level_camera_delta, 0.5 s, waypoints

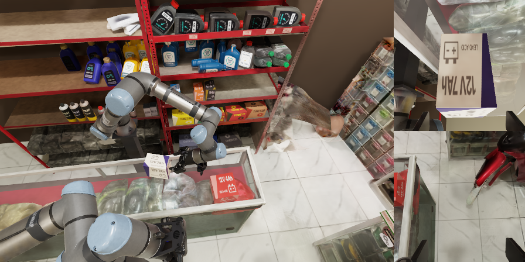R -40 729 106, 46 89 3, 9 -1 -100, 88. L -138 997 559, -81 57 13, -16 -1 -99, 88. Camera 1141, 0 79 61, 100 0 0

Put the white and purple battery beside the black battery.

L435522511500500500500
